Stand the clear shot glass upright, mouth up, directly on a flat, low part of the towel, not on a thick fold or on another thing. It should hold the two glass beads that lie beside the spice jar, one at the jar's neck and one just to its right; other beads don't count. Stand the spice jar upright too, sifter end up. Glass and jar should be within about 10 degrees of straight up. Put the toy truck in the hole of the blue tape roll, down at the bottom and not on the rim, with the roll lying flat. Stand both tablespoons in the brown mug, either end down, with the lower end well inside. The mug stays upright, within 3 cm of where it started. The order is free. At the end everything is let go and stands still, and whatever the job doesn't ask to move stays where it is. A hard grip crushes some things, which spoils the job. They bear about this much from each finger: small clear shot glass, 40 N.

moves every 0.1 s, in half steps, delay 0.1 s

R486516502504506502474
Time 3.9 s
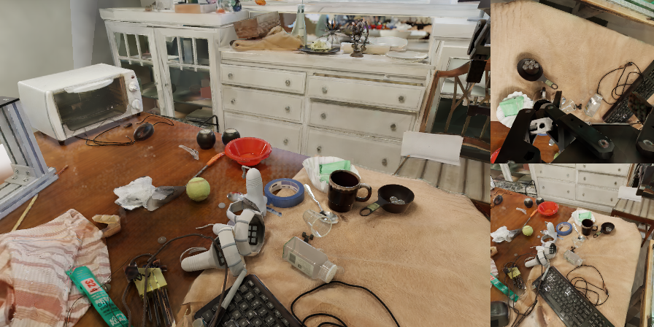C530 R595544379493598483473482405088e683470303

R470532505508514501474
R447560508514526502476
R429582510518534502487
R415602510520540502500
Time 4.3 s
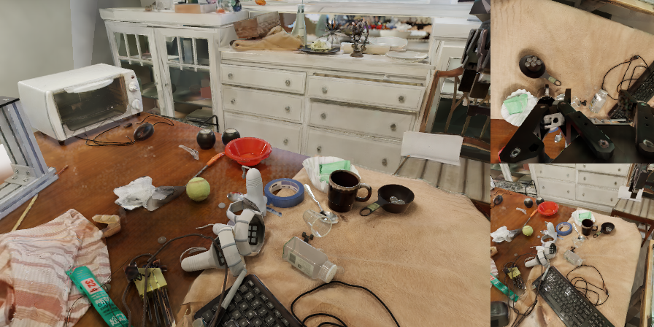C530 R591548380490599488467486407064e682469304

R407612511523546503500
R403618515525550503500
R403620517525552503500
R406622519525552503500
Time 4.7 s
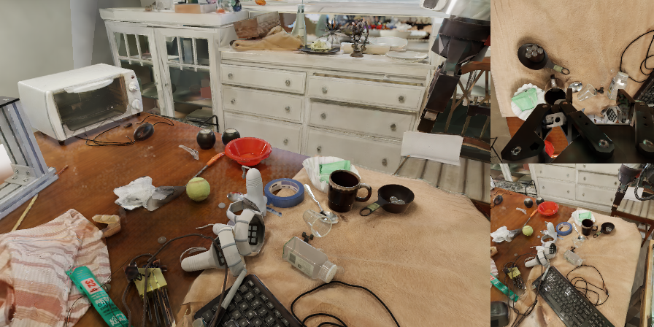C530 R576563381487599502448495415062e673465306

R406622523525552503500
R406622525527550503500
R404622525527550503500
R402622525525550503500
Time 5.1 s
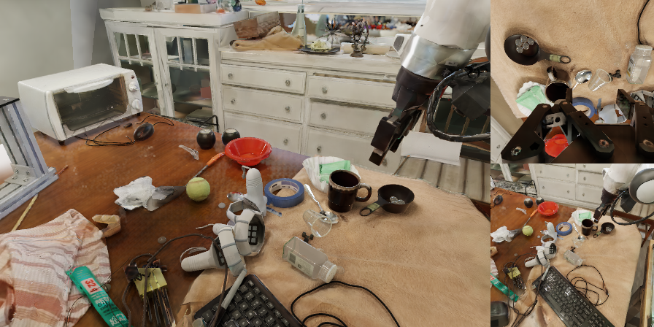C530 R562579384488597519428504430062e656461312

R404614523521546504500
R420586521515536504500
R422574523511532507500
R424568523511532507500
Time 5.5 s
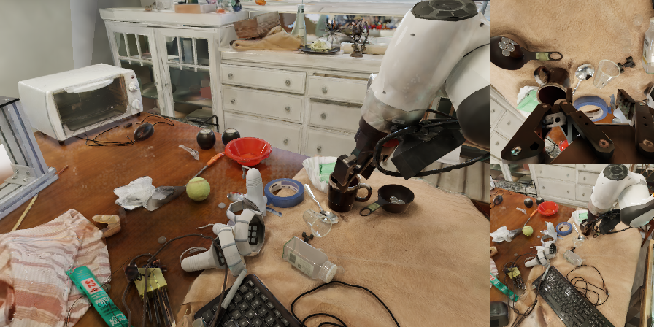C530 R551595385493594532416512447062e637462323

R428562522513528507500
R436558517511526505500
R455542513508518503500
R471524509504512502500
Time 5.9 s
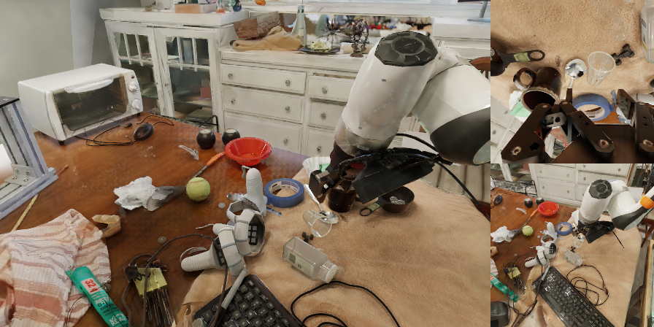C530 R543603387494592538409511459062e627465333

R485508508504508500500
R493498507504504500500
R496496504
R498496500
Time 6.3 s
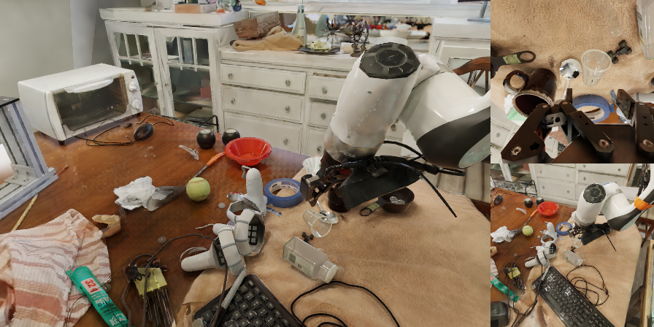C530 R540606388495592539408511462062e623467337

hold
hold
hold
hold
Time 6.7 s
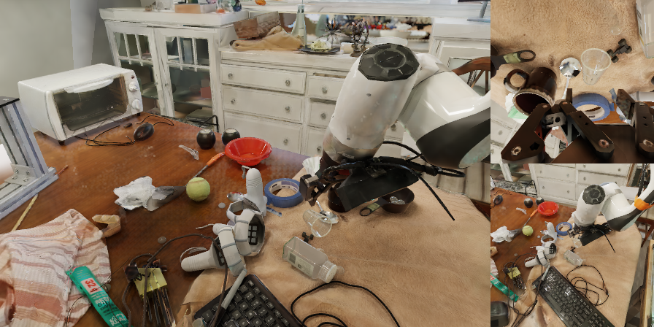C530 R540605388496592540408512463062e623467337

hold
hold
R498518504
R495536509
R491558513500502500500
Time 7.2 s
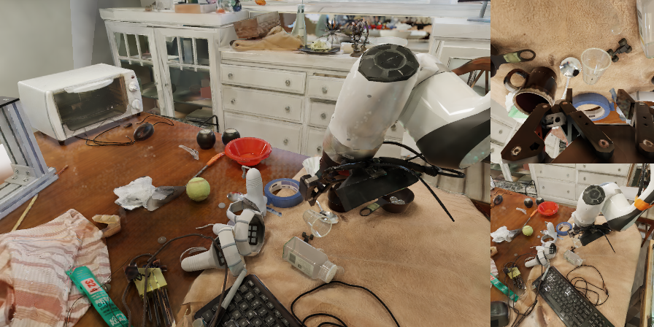C530 R540606388495591541408512463062e622467337

R488576515
R488582517
R486582516
R486576516
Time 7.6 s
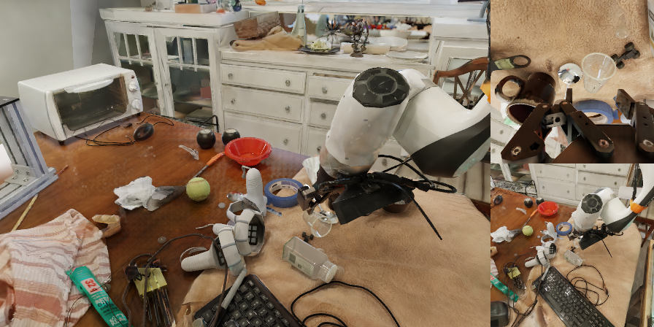C530 R539614390497591542408513464062e618471343

R487570514
R487558510
R489546505494500503500
R490530501494500503500
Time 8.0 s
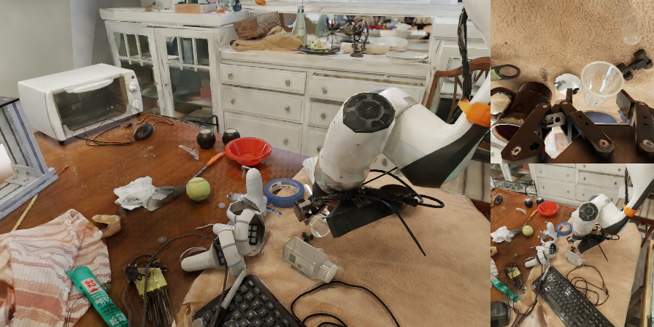C530 R539623392498591542407514465062e612476348

R492518499
R494510499
R496508496
R496506496
